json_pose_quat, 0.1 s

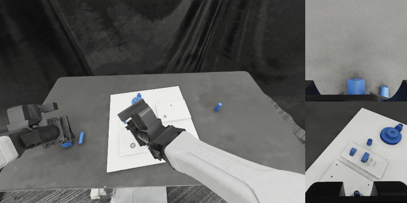R 373 36 43, 57 43 -70, 61 -80 0, 9. L 384 348 22, 55 14 -82, 25 -97 1, 49. Camera 157 -11 544, 61 -2 -79, -6 -100 -2
{"right": {"position": [0.373, 0.036, 0.043], "rotation": [0.122, -0.874, -0.296, -0.365], "gripper": 0.009}, "left": {"position": [0.384, 0.348, 0.022], "rotation": [0.034, -0.947, -0.121, -0.295], "gripper": 0.049}}

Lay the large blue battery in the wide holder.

{"right": {"gripper": 0.000}, "left": {"position": [0.387, 0.350, 0.025], "rotation": [0.037, -0.945, -0.127, -0.300], "gripper": 0.050}}
